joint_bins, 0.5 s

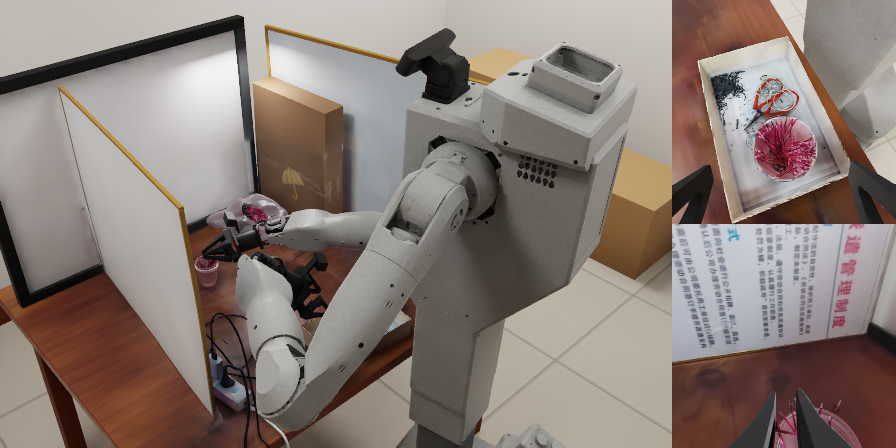R joints -24 2 21 56 -2 4 37, 727 124 122, 55 82 -14, 83 -56 0, 13. L joints 8 57 -35 -116 7 -2 82, 306 146 174, -43 -60 -67, -81 59 -1, 89. Camera -518 1233 1337, 48 -67 -56, -81 -58 0

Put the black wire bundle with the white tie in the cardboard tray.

161 99 143 213 173 66 94 41 128 128 128 128 128 128 128 255
